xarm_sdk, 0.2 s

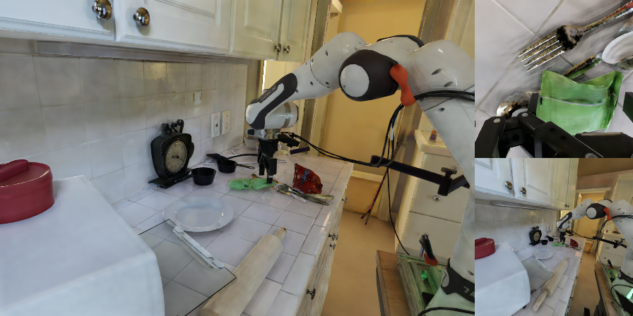R 547 -418 29, -2 2 -100, -55 84 2, 87. Camera 325 624 455, 30 -90 -31, -94 -33 6
arm.set_servo_cartesian([546.9, -417.9, 28.7, 178.6, -0.4, -146.9])
arm.set_gripper_position(847)

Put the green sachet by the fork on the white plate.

arm.set_servo_cartesian([547.5, -420.5, 19.4, 180.0, -0.1, -147.0])
